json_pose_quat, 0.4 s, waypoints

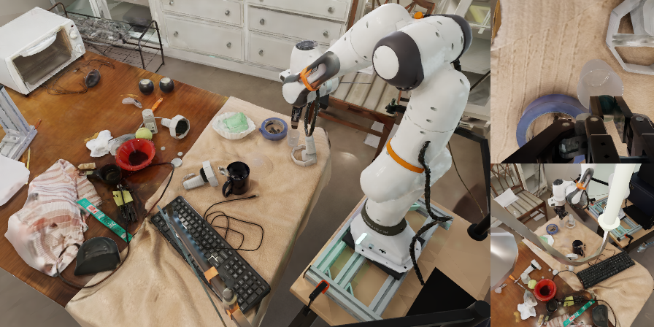R 438 -145 111, 0 0 -100, -47 88 0, 17. Camera -86 720 1139, 41 -46 -79, -75 -67 0
{"arm": {"position": [0.438, -0.145, 0.111], "rotation": [0.002, 0.243, -0.970, 0.000], "gripper": 0.017}}

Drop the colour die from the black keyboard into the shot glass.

{"arm": {"position": [0.438, -0.143, 0.091], "rotation": [0.003, 0.243, -0.970, -0.001], "gripper": 0.000}}
